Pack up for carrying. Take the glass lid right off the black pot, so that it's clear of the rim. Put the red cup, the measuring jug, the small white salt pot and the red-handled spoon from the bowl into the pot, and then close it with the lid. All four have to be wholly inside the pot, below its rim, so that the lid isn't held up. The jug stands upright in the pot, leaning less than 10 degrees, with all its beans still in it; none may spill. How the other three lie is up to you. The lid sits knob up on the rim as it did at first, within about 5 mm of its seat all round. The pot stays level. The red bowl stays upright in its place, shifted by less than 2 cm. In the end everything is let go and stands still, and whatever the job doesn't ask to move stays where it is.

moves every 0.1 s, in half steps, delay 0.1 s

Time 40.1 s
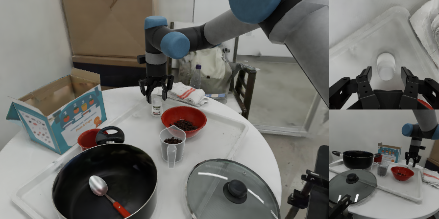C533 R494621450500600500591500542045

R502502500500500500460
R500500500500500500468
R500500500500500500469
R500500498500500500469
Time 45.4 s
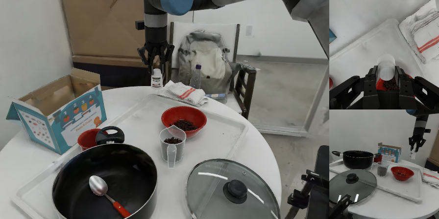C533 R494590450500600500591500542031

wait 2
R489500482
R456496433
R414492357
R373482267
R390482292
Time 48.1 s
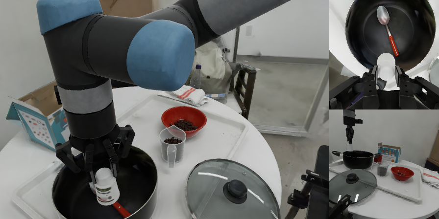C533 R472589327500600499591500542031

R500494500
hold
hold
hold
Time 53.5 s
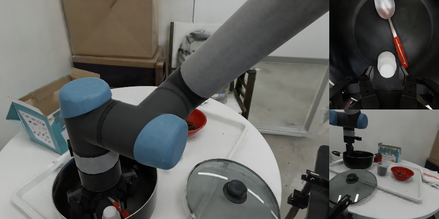C533 R471619327500600500591500542048

R500460500
R500454502
R500452502
R500460502
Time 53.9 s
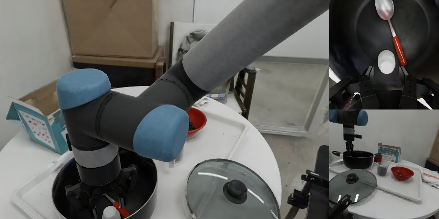C533 R471614327500600500591500542048

R500460502500500498481
R500460502500500498481
R500456502500500500481
R500454502
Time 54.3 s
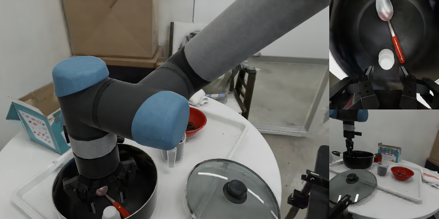C533 R471609327500600500591500542039

R500464502500500500489
R500474502
R500484502
R500492502
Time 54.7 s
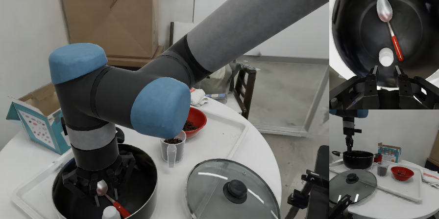C533 R471605327500600500590500543029

R500496502
hold
hold
hold
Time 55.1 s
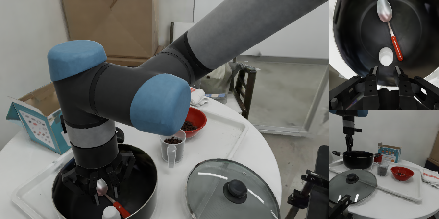C533 R471604327500600500590500543029

hold
R509502537
R537502628503500495500
R583502737506498491500
R580502719506498491500
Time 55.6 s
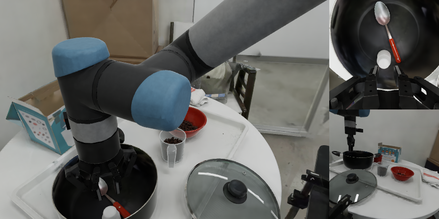C533 R473604335501600500590499543029

R625504780506498487500
R603506711504498489500
R632508730504498487500
R626508697502500489500
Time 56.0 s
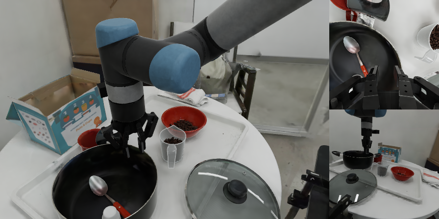C533 R486603365505600503590494543029

R599508647501500492500
R570508595501500494500
R540510552
R521510525
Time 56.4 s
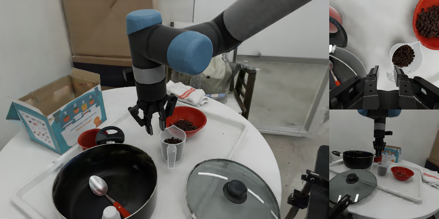C533 R497603382508600504590491543029

R510510510
R507510503
R504508501
R502506500
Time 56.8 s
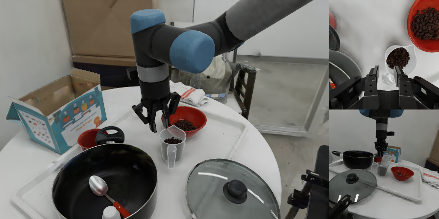C533 R498604384508600504590491543029

R500504498
hold
hold
hold
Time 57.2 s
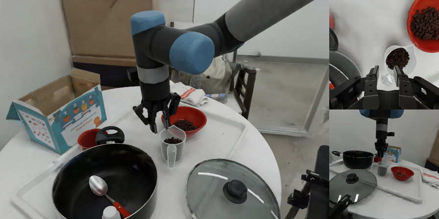C533 R498605384509600504590490543029

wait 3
R500512498
R502524500
R504534499
R504542501500498500500
R504538501
R505540503
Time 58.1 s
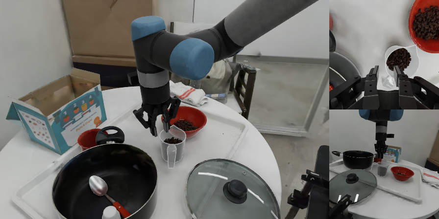C533 R499608384508600504589490544029

R505542503
R507544503
R507540503
R507538505
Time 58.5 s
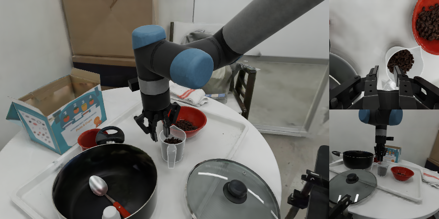C533 R499613384508600504589491544029

R507536505
R505528505
R505522505
R505514503
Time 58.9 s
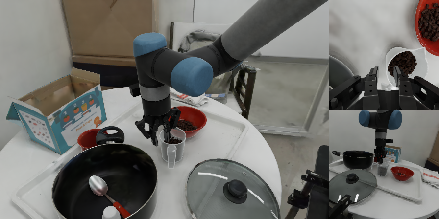C533 R499617384508600504589491544029

R505510503
R505506503
R505504503
R505502503498500500471
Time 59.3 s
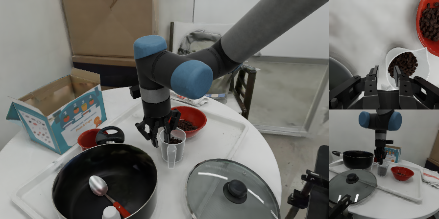C533 R499618384508600504589490544029

R503502504498500500471
R502500502500500500471
hold
R500500498500500500480
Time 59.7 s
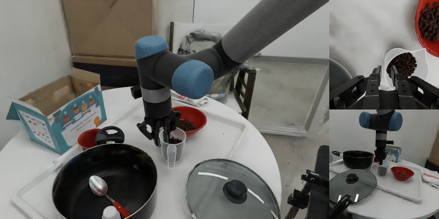C533 R500618384508600504589491544005

R498500498500500500495
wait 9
R500498500
hold
R500494500
R500488500
R500476502
R500464502
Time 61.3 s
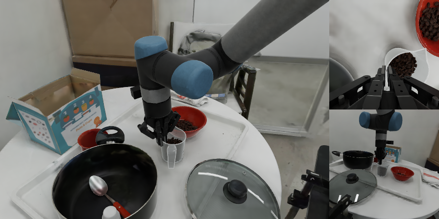C533 R500618384509600504589491544004

R500454502
R498446502
R499442504
R499440504
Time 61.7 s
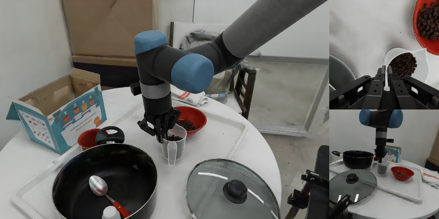C533 R500614384509600503589490544004

R499446504
R499446504
R499446504
R499444504
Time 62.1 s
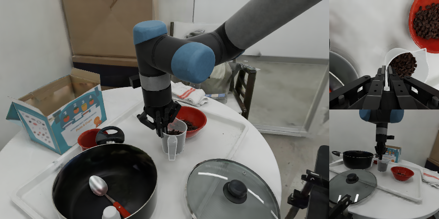C533 R500608384509600503589490544004

R499442504
R499440504
R499440504
R499446504
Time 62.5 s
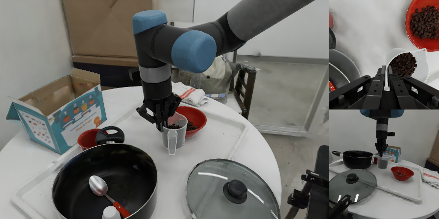C533 R500603384509600503589490544004

R499446504
R499444504
R499442504
R499440504
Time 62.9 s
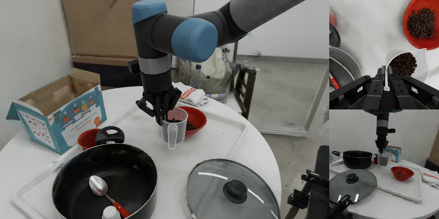C533 R500597384509600503589490544004

R498440502
R498440502
R498446502
R498458502
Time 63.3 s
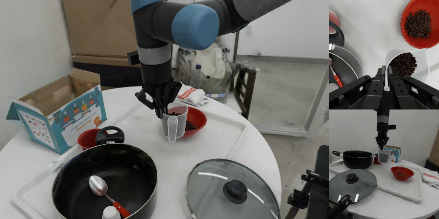C533 R500591384509600503589490544004

R498468502
R498478502
R500484502
R500486502
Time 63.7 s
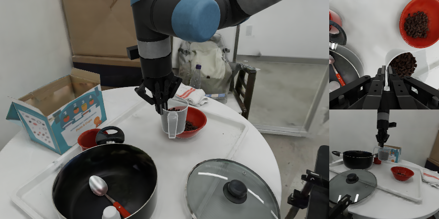C533 R500589384509600503589490544004

R500488502
R500490502
R500492502
R500496502
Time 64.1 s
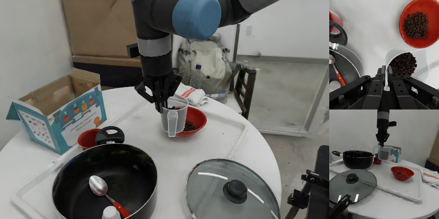C533 R500588384509600504589491544004

hold
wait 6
R482502481500488500496
R436502428500460500496
R383504358500424500496
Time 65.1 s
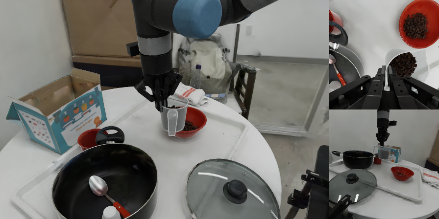C533 R499587383508600504588491546004

R343504290500392500496
R365504315500406500496
R371504298500402500496
R398504327500420500496
